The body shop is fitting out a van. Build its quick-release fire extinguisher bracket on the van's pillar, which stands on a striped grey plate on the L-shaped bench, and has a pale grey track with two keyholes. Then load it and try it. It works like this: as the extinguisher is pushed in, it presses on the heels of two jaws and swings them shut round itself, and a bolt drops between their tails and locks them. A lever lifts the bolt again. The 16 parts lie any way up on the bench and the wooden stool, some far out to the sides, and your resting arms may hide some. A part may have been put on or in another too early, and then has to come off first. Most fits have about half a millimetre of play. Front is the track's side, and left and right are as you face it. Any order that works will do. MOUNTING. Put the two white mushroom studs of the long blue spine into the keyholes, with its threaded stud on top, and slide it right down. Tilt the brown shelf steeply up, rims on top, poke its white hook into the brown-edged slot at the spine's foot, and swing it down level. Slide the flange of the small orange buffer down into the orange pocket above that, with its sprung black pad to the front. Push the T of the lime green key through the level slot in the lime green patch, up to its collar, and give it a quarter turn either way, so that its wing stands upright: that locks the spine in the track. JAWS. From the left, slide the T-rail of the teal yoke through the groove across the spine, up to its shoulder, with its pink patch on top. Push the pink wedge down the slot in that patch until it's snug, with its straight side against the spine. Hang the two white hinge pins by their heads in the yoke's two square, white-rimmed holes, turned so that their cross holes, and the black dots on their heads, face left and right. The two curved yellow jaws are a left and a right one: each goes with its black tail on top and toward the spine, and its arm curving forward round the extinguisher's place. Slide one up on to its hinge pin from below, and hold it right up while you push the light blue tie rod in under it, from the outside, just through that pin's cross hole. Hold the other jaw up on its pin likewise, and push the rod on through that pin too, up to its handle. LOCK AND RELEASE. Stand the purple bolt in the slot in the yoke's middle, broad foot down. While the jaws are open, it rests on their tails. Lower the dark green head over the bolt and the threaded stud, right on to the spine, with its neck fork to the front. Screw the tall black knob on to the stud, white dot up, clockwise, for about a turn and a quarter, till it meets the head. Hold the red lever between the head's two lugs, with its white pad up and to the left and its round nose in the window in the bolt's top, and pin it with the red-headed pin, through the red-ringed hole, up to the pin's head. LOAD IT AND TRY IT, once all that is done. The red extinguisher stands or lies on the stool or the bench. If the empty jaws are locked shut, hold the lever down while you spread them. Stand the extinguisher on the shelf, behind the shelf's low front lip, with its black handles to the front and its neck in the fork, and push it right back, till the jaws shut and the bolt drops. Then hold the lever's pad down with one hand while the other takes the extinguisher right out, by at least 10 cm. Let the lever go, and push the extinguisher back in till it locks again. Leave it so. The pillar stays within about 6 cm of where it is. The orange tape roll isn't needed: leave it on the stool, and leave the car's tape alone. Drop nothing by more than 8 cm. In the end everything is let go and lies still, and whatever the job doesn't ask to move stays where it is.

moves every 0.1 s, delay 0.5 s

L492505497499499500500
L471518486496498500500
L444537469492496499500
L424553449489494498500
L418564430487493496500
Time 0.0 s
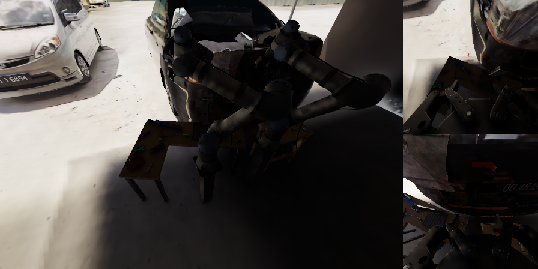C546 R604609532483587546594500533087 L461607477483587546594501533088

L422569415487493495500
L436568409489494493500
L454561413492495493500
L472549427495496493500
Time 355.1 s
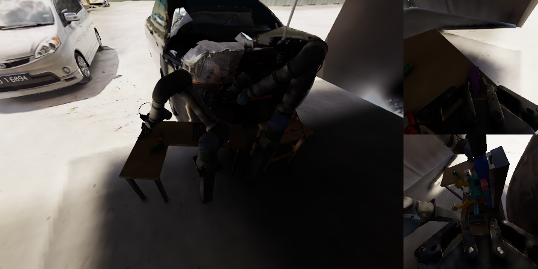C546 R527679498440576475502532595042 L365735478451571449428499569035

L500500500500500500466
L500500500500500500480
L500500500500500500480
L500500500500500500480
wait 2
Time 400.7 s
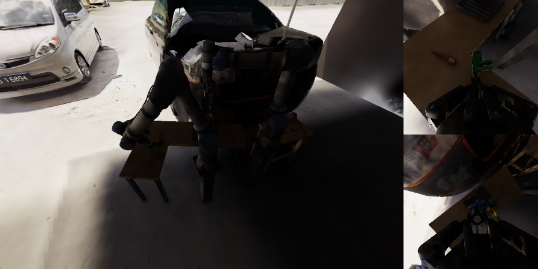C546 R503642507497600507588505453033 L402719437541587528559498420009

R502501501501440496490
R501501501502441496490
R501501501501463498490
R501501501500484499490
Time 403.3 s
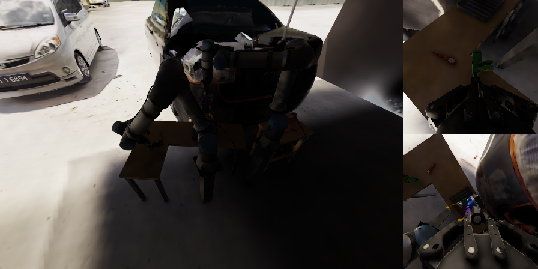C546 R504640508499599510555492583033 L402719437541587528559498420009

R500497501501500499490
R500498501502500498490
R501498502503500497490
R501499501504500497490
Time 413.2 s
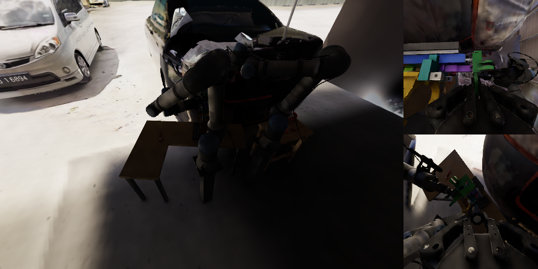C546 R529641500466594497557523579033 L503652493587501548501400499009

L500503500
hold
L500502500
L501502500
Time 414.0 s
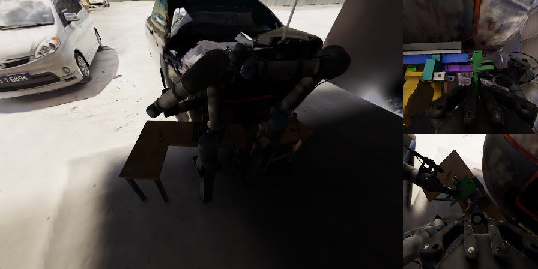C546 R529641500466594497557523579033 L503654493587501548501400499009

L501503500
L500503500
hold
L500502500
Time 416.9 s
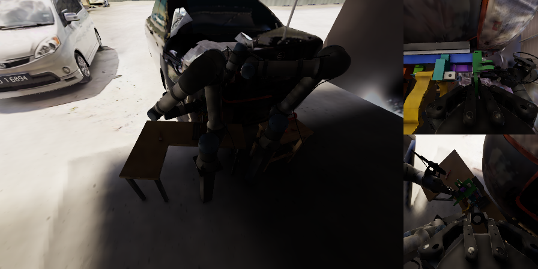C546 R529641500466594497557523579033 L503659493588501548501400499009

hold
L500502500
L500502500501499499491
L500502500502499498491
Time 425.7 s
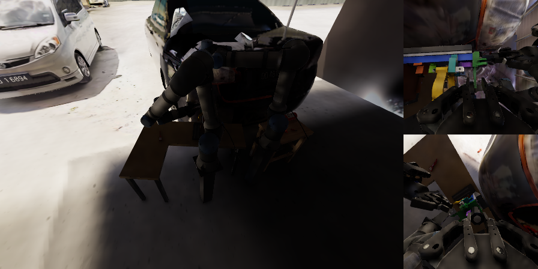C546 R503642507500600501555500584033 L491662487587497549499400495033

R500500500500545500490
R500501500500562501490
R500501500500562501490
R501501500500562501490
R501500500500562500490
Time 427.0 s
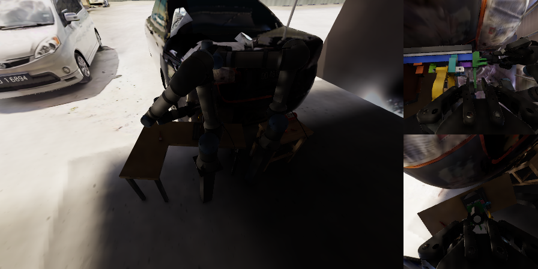C546 R503643507500600501580500440033 L491662487587497549499400495033

R501501499500562500490
R501500499500562500490
R501500499500562500490
R501500500500561500490
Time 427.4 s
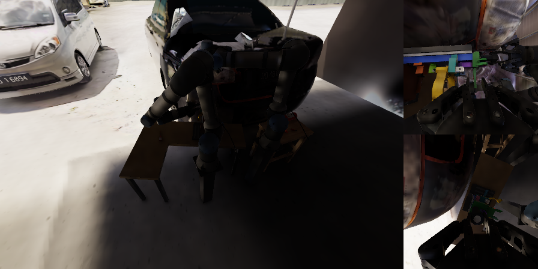C546 R503643508500600501523501403033 L491662487587497549499400495033

R500500500500562500490
R500501499500562501490
R500501499499562502490
R500502499499561502490
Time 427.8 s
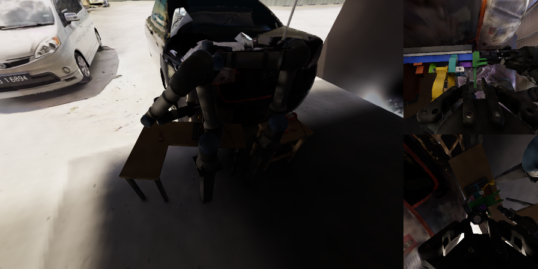C546 R503643508500600501447501415033 L491662487587497549499400495033

R500501500499561501490
R500500500500562500490
R500500500500562500490
R500500500500562500490
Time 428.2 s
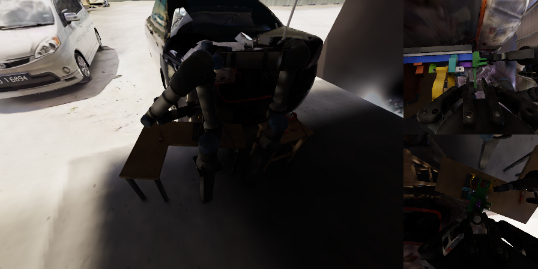C546 R503643508500600501403500477033 L491662487587497549499400495033

R500500500500562500490
R500500500500562500490
R500501500500561501490
R500501500500561501490
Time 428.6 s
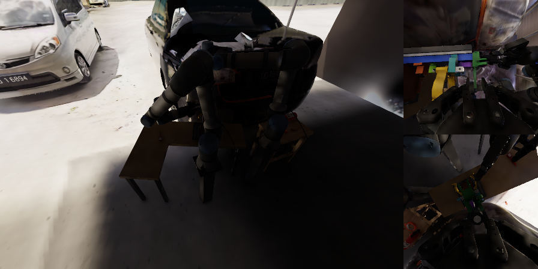C546 R503644508499600501415499553033 L491662487587497549499400495033

R500501500500562501490
R500501500500562501490
R500501500500562501490
R500501500500562501490
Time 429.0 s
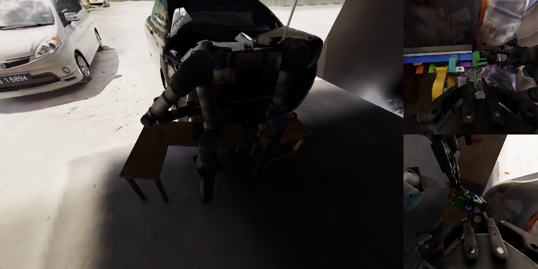C546 R503644508500600501478499598033 L491662487587497549499400495033

R501500500499562501490
R501500500499562501490
R501500500500539500490
R500500500500516500490
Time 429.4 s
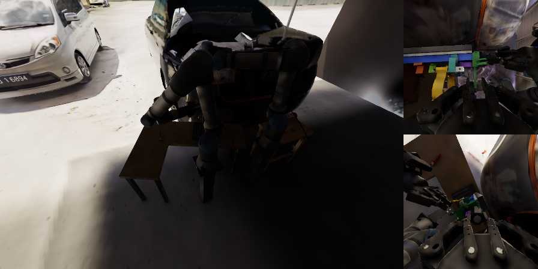C546 R503644508499600501553499584033 L491662487587497549499400495033

hold
hold
hold
hold
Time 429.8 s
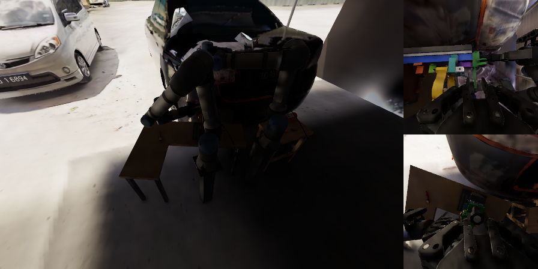C546 R503645508499600501597500524033 L491662487587497549499400495033

hold
hold
hold
hold
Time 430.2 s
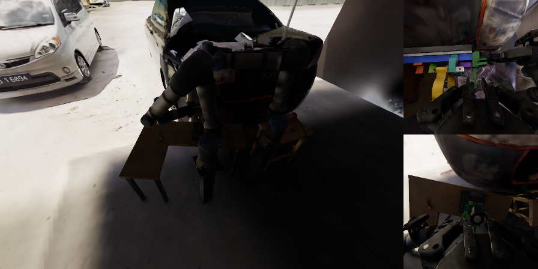C546 R503645508500600501598500517033 L491662487587497549499400495033

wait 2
R500500500500512500490
R500501500500525500490
R500501500500535500490
R500502500500535500490
R500502500500534500490
R501502500500534500490
R501502500500534501490
R501502500500534501490
R501501500500534500490
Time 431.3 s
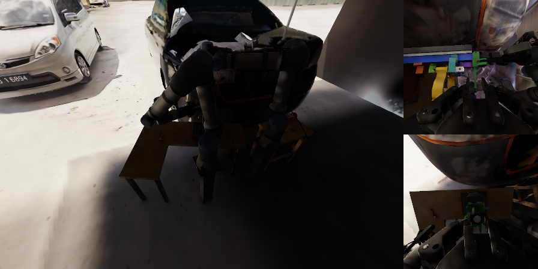C546 R503645508500600501599501487033 L491662487587497549499400495033

R501501499499534498490
R501501499499534498490
R501500499499534499490
R501500499500534500490
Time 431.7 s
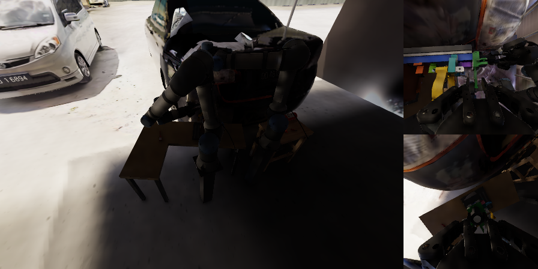C546 R503645508499600501585501447033 L491662487587497549499400495033

R501501499501534500490
R501501500502534502490
R500500500500500500490
R500500500500500500490
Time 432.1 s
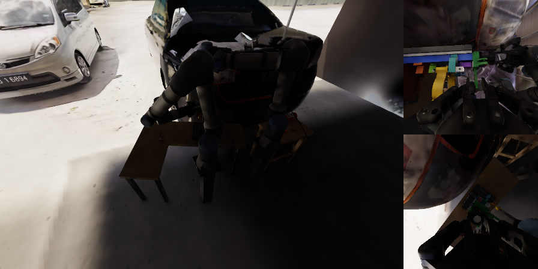C546 R503645508501600501554500416033 L491662487587497549499400495033

R500500500500496499490
R500500500501510501490
hold
hold
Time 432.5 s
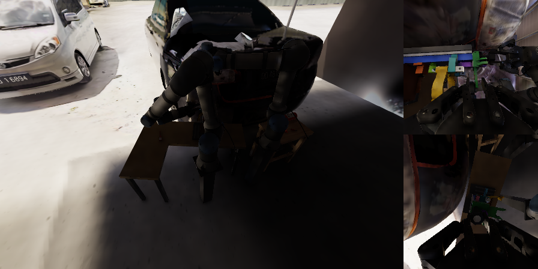C546 R503645508500600502518502402033 L491662487587497549499400495033

hold
hold
R500500500500500500519
R501500500500500500519
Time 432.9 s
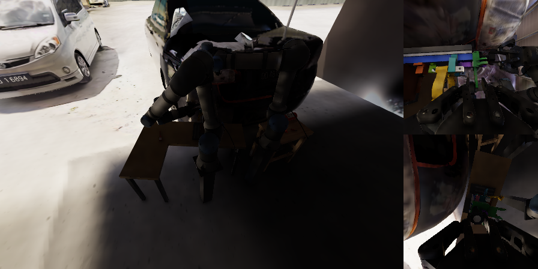C546 R503645508500600502519502402033 L491662487587497549499400495033

R501500500500500500519
R501500500500500500513
hold
hold
hold
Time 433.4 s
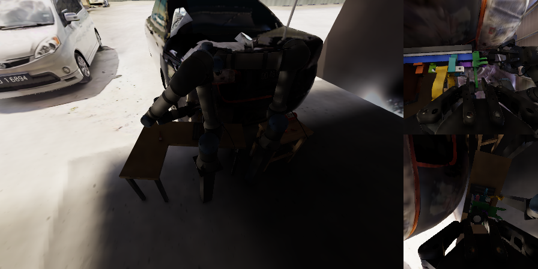C546 R503645508500600502519502402036 L491662487587497549499400495033

hold
hold
hold
hold
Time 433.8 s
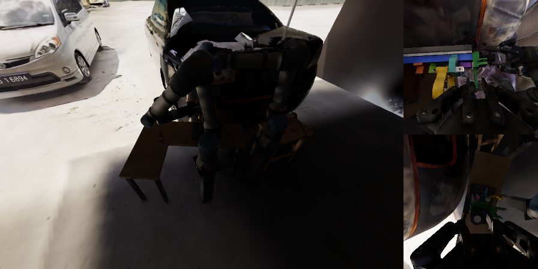C546 R503645508500600502519502402051 L491662487587497549499400495033

hold
R500486499
R499472499
R499461499
R499462499
R500476499
R499489500
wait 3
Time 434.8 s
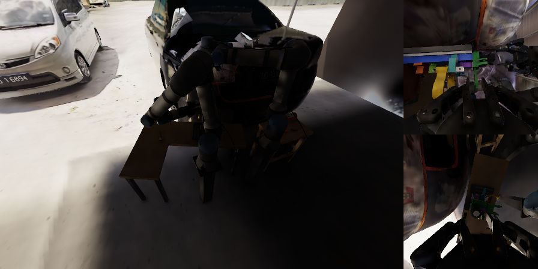C546 R503636508500600502519502402051 L491662487587497549499400495033

hold
R505503501
R522509503500502498500
R546518506500504496500
R570526508500506494500
R587534507499507493500
R598541504499508493500
R603546498499508493500
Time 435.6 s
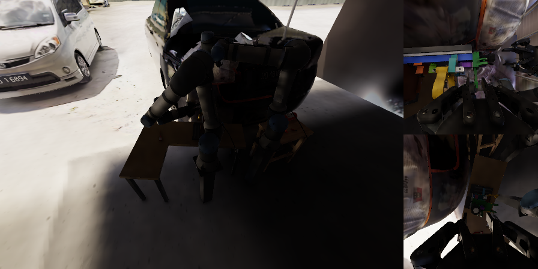C546 R504632508500600502519502402051 L491662487587497549499400495033

R603549493500508492500
R595547489499507493500
R582543487499507494500
R564535487499505496500
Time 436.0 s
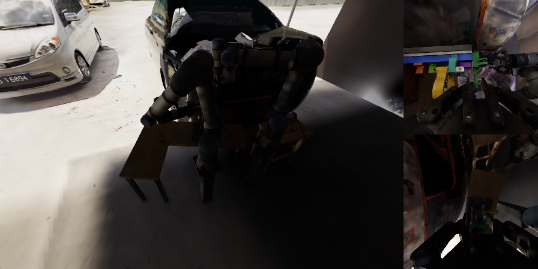C546 R529642510508600501512500401051 L491662487587497549499400495033

R540523491500503497500
R518510496
R504503500
hold
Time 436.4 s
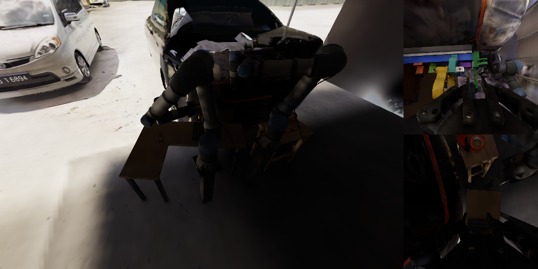C546 R566659508517599498502498400051 L491662487587497549499400495033

hold
hold
hold
R505503503500501499500
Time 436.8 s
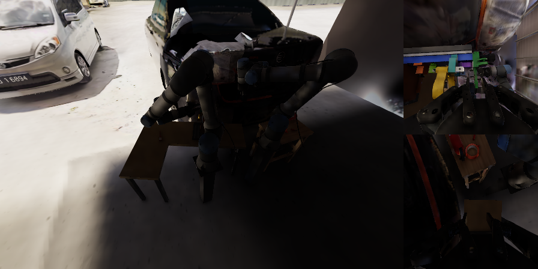C546 R579667505520598497498498400051 L491662487587497549499400495033

R519513512500502498500
R540526523501504497500
R563539531502505496500
R583546530502507494500
R600551523501508492500
R611552510500509491500
R615551495499509491500
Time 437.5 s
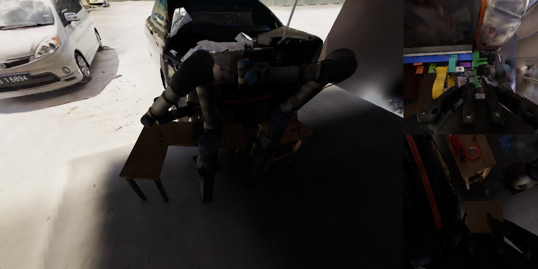C546 R583670507522598497497498400051 L491662487587497549499400495033

R612547479498509491500
R601540467496508492500
R585532461496507493500
R563523463496505495500
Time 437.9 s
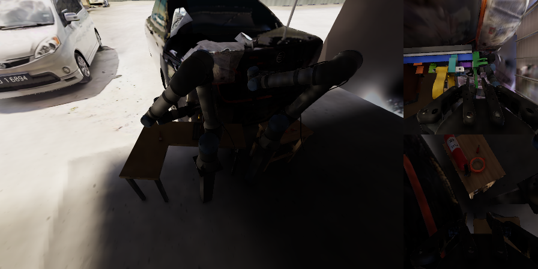C546 R614687517529596497488500401051 L491662487587497549499400495033

R538514474498503497500
R516506488
R503502498
hold
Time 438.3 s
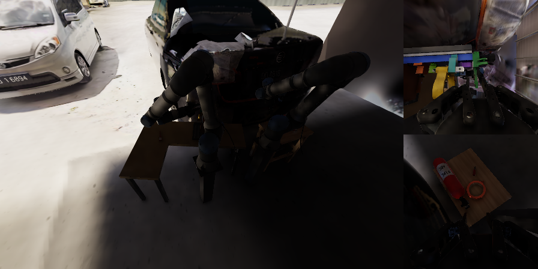C546 R653703510538592490477499403051 L491662487587497549499400495033

hold
hold
hold
R504502501
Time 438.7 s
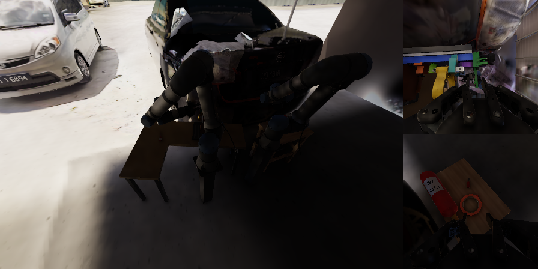C546 R666708502541590487473498404051 L491662487587497549499400495033

R514506504500501499500
R530513507500503498500
R544520508500504497500
R555525504500505496500
R559527497499504495500
R557526491499505495500
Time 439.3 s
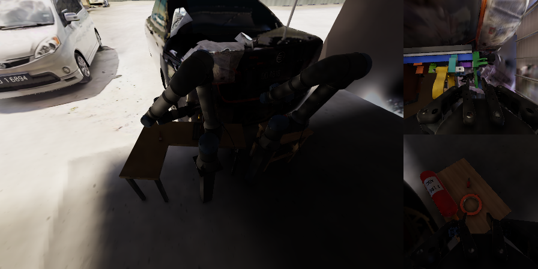C546 R667708502541590487473498404051 L491662487587497549499400495033

R548523488499504496500
R532515490499503497500
R514507495
R503501499
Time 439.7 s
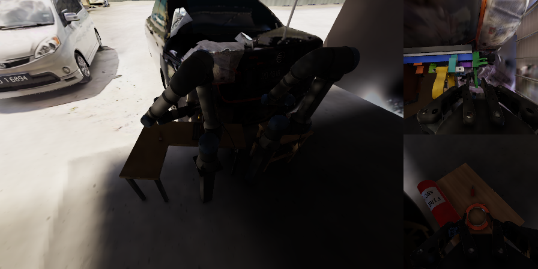C546 R683716504544588485469499405051 L491662487587497549499400495033

hold
hold
hold
R504507500
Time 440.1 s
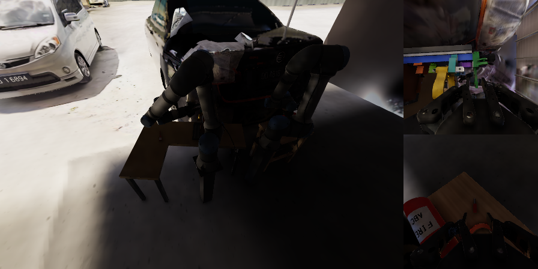C546 R699723500548586481464500407051 L491662487587497549499400495033

R514523498
R522537493
R521535491500501500500
R511519494
R504505498
R500500500
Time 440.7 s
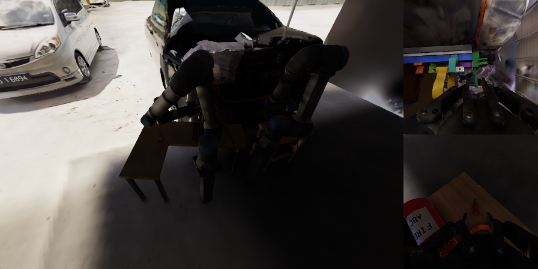C546 R700725500548586481464500407051 L491662487587497549499400495033

hold
hold
R500500500500500499460
R500500500500500499460
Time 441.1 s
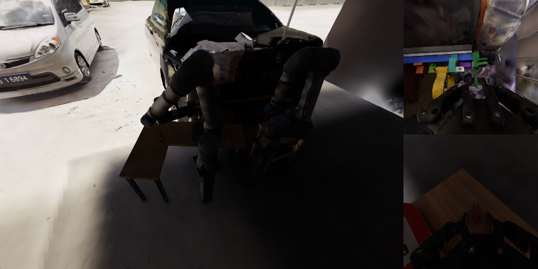C546 R706735498548586481463500407051 L491662487587497549499400495033

R500500500500500500460
R500500500500500500464
R500500500500500500479
R500500501500500500487
R500500500500500500487
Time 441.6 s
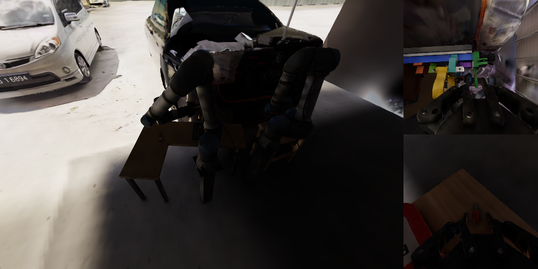C546 R706735498548586481463500407043 L491662487587497549499400495033

R500500500500500500487
hold
hold
hold
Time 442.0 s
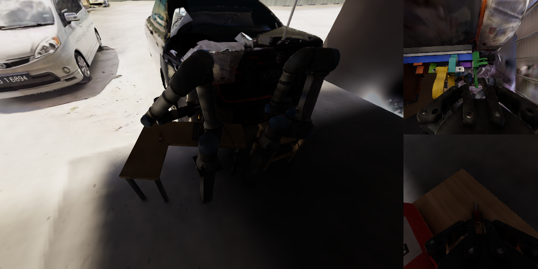C546 R706735498548585481463500407013 L491662487587497549499400495033

hold
R501488500
R501476500
R501467500
R500467500
R500479500
R500490501
hold
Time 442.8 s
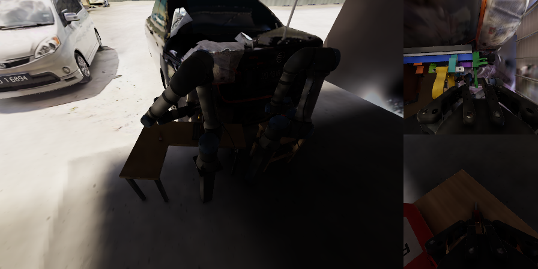C546 R706733498548585481463500407013 L491662487587497549499400495033

hold
hold
hold
L496503499501498502500
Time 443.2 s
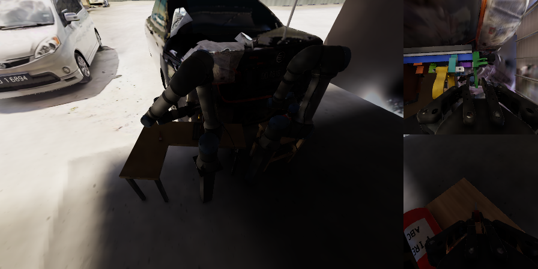C546 R706723498548585481463500407013 L491662487587497549499400495033

L486511495505494508500
L471521489509489517500
L456529483511484525500
L446534478511481531500
L441536474510480534500
L441535471508481535500
L446530470505483532500
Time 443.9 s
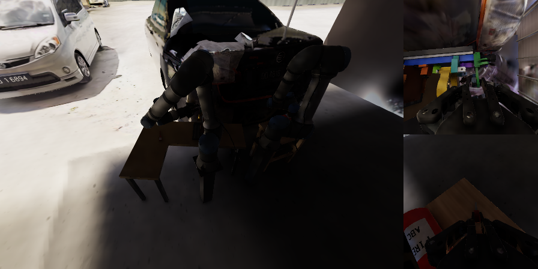C546 R706723498548585481463500407013 L488664486585500552505400492033

L456523473503486526500
L471514482501491516500
L487507492500496507500
L497502498
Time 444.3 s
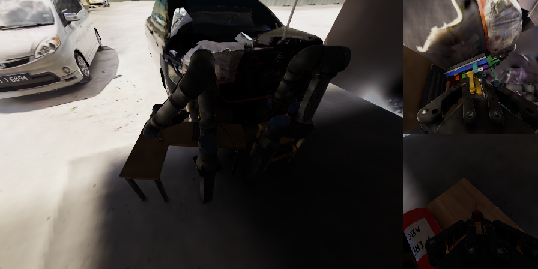C546 R706723498548585481463500407013 L469677477566522572545412485033

hold
hold
hold
hold
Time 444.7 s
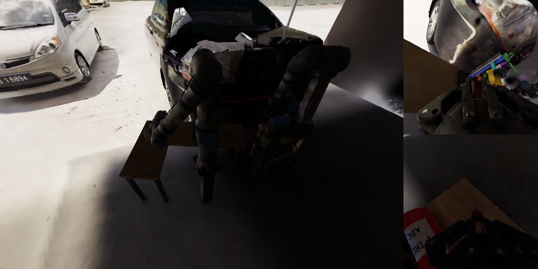C546 R706723498548585481463500407013 L455684469546536581570429492033

L499501500
L495505500500500502500
L489510499500499503500
L483516499500498505500
L479521498500496506500
L476525498500496508500
L472528497500495509500
L469530497500495510500
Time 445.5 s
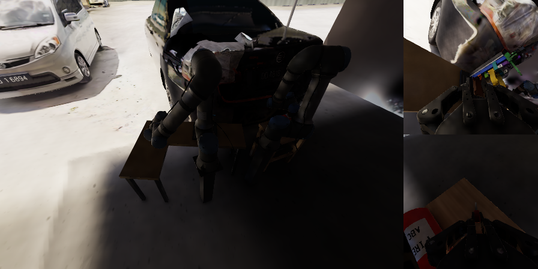C546 R706723498548585481463500407013 L453686469544537582572431492033

L467532496500494511500
L467533496500494512500
L467533496500494512500
L467532495500494512500
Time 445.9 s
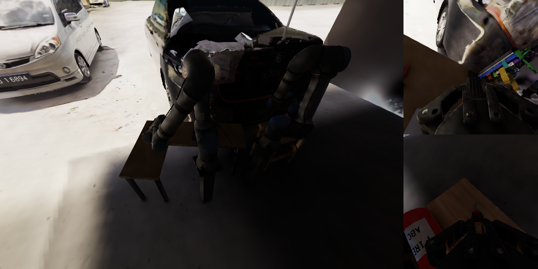C546 R706723498548585481463500407013 L446693468538541583578437496033

L468530495500494513500
L469528494500494514500
L472526495500494514500
L474523494500494513500
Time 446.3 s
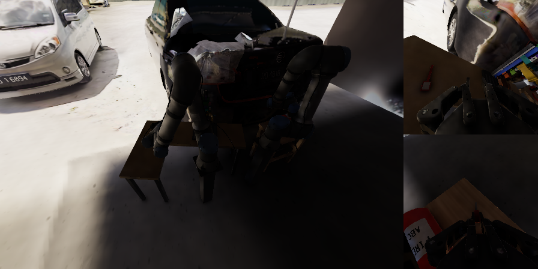C546 R706723498548585481463500407013 L434705466525546585586449502033

L477520495500495513500
L479517495500495513500
L482515495500495513500
L485512495501495511500
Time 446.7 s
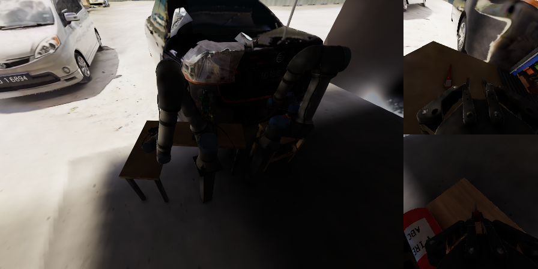C546 R706723498548585481463500407013 L422716464511549587593465508033

L487509496501496511500
L490507497501497510500
L492505498500498509500
L494504498500498507500
